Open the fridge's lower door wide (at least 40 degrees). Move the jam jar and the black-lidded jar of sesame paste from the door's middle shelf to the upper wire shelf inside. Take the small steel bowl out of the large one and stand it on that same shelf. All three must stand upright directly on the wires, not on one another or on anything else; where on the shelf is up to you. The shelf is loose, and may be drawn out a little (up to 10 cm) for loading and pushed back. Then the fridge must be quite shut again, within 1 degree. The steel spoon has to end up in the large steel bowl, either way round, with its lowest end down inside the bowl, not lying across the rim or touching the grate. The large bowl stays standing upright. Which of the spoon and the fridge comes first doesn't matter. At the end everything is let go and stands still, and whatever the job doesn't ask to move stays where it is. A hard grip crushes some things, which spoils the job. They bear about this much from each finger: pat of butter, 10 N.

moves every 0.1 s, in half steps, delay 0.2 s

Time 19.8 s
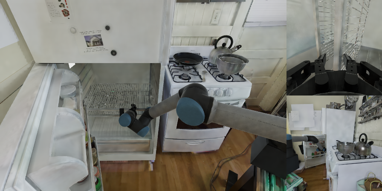C536 R485694461516551584498415552042

R498494502
R498496502
hold
hold
hold
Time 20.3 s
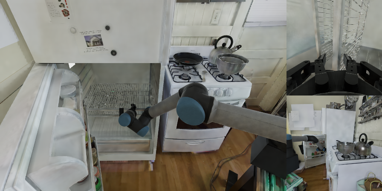C536 R484693461516551584499414552042

R495484474
R491468449
R491450414502494514500
R494438390502490530500
R499428371505482554510
R505422358505476572510
R508416346506472590518
R511408335505468602518
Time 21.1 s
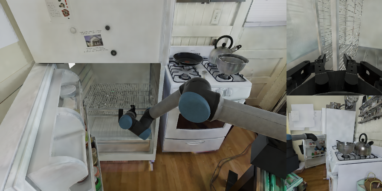C536 R483686449507551586506414551042

R504402314500464609521
R495398295497460613517
R482404289491458602516
R470412288486458593512
R456424292480458575509
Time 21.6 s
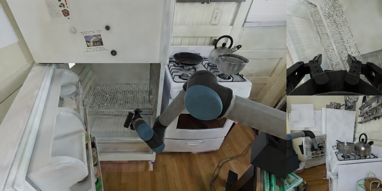C536 R483673424468543584541426554062

R445434297476458564506
R433442301472460550506
R425450302471460542500
R420454305468460536505
R418456305468458534500
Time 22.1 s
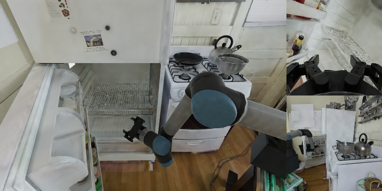C536 R476661393436532570552451570073

R416458305468458532500
R414458306468458530500
R414456304468458530505
R414456304468458530500
R414456306468458530506
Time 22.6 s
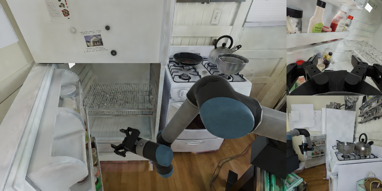C536 R463655364418528549542473586078

R416462309467460528506
R427470332471464526505
R439478357477470521500
R461488400484478514500
R476498437491486507500
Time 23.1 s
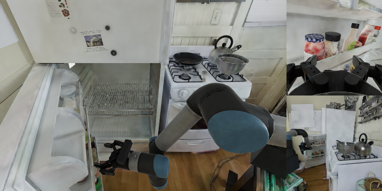C536 R450647336406520527526494596083

R489504465494492503500
R496508482
R501510490
R501512494
R501512496
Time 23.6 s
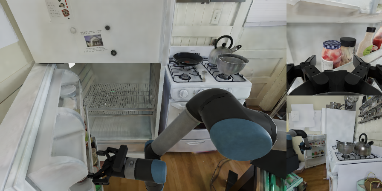C536 R446645326403516519519500598085

R502510498
R502506500
hold
hold
hold
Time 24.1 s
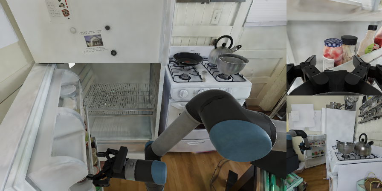C536 R446647326403517518518500598085

hold
R478502505500496500500
R456506506500490500500
R435510509500488500500
R421512512500486500500
R415514513500488500500
R415514513500492502500
R423512512
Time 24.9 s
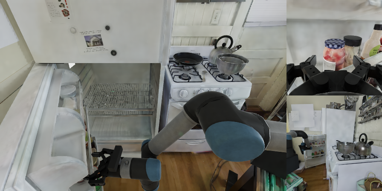C536 R439648326402517514514501599085

R429510511
R449506511500498500460
R465504509500500500460
R481502507500500500460
R489500506
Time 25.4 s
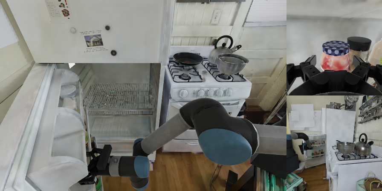C536 R428650327402517511511501599085

R495500505500500500460
R497500504500500500460
R499500504500500500460
R499500504502500500460
hold
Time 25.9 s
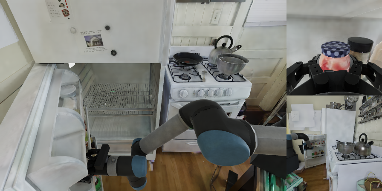C536 R427650328402517510511501599063

hold
hold
hold
hold
R506492499495500509490
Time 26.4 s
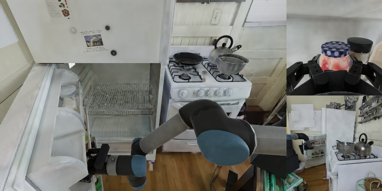C536 R426650328402517511511500599063

R508486499490498517490
R512478500487498526490
R514470500484496532490
R516464500483496537490
R518460500481494539490
R520458499479494543490
R524456501478494547490
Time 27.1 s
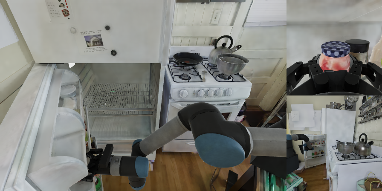C536 R428648328401505509509507599063

R526456501476494550490
R531456502475494554490
R537456505473494556490
R543454506471492558490
R558450511472492562490
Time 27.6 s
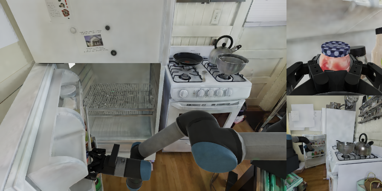C536 R432643329402483507503520598063

R571444515472492566490
R594434526481494567490
R615426533489496568490
R629422544504502562490
R638424552515508554490
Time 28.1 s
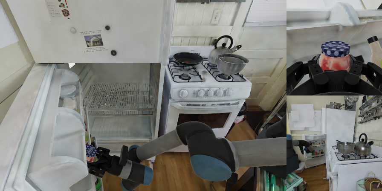C536 R440636331412454508492532594063

R629450576517520524490
R616472598514530498490
R610498633510542466490
R610518661505554443490
R618532688500562425490
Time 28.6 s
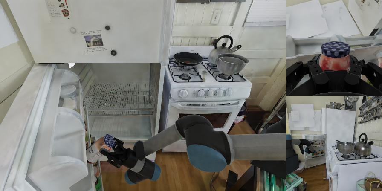C536 R459629341423438511492526596063

R624542706499568415490
R627548717496574412490
R629552725494578412490
R619556728489584419490
R609558732486590427490
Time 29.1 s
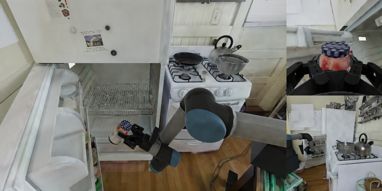C536 R476637370412470538533520592063

R591560732484596442490
R577560730484602454490
R560560726482608468490
R548558724483612478490
R537558721484612486490
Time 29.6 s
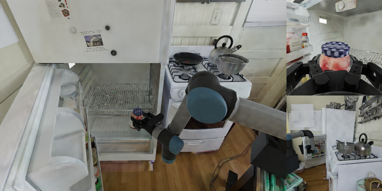C536 R491648405435504576576506564063

R531558720487610492490
R526550710489596495490
R520544701494582497490
R517534691496566499490
R514528686498552500490
